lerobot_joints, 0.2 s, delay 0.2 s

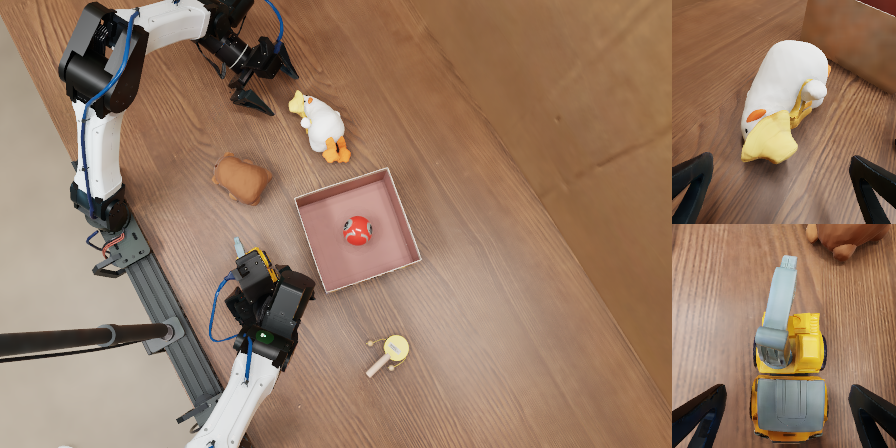R joints 38 85 39 -20 -27 -47, 193 -4 65, 0 59 -81, 100 0 1, 81. L joints 28 126 81 -46 59 85, 407 305 63, 39 -77 -50, -86 -51 11, 91. Camera 282 -126 1129, 8 14 -99, 87 -49 1
{"right_j1.pos": 37.8, "right_j2.pos": 84.8, "right_j3.pos": 39.0, "right_j4.pos": -20.5, "right_j5.pos": -27.4, "right_j6.pos": -46.8, "right_grip.pos": 87, "left_j1.pos": 28.2, "left_j2.pos": 125.5, "left_j3.pos": 80.6, "left_j4.pos": -46.5, "left_j5.pos": 59.3, "left_j6.pos": 85.3, "left_grip.pos": 98}

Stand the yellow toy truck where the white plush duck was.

{"right_j1.pos": 38.0, "right_j2.pos": 86.3, "right_j3.pos": 38.8, "right_j4.pos": -19.3, "right_j5.pos": -26.5, "right_j6.pos": -45.6, "right_grip.pos": 86, "left_j1.pos": 30.3, "left_j2.pos": 119.1, "left_j3.pos": 82.3, "left_j4.pos": -53.3, "left_j5.pos": 59.5, "left_j6.pos": 90.9, "left_grip.pos": 100}
